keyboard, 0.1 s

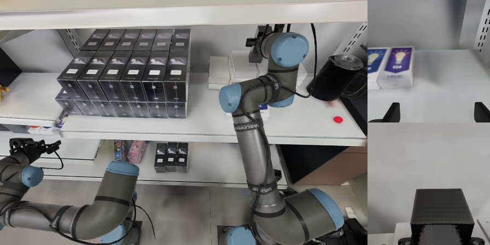R 295 356 668, 16 39 91, 99 0 -17, 45. L -727 763 472, 5 53 85, 100 -1 -6, 88. Camera 1187, -3 80 61, 100 3 0

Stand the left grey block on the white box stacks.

R> f6 x40
